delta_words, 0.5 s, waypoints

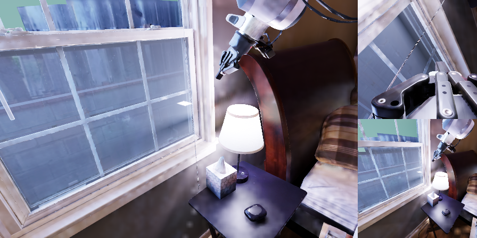R 148 124 696, -51 82 28, 8 36 -93, 0. Camera 728, -4 39 92, 100 9 0

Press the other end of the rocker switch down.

R right 125 down 167 near 62 tipnear 24 cw 19 tipleft 11
